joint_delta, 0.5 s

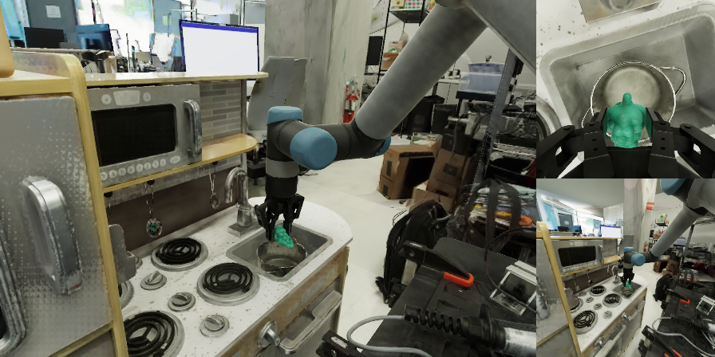R joints -205 -37 88 -141 -90 -13, 680 -166 58, 0 0 -100, -21 -98 0, 40. Camera 225 394 466, 62 -70 -35, -74 -67 3

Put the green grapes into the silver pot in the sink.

R491509486509502437488
